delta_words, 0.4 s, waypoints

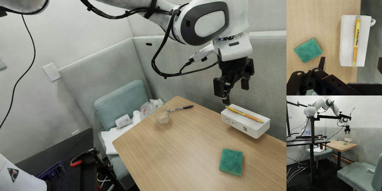R 190 364 437, 1 100 -1, 88 0 48, 88. Camera 551, -19 49 85, 94 35 0

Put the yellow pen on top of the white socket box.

R down 1 tipleft 1 open 1
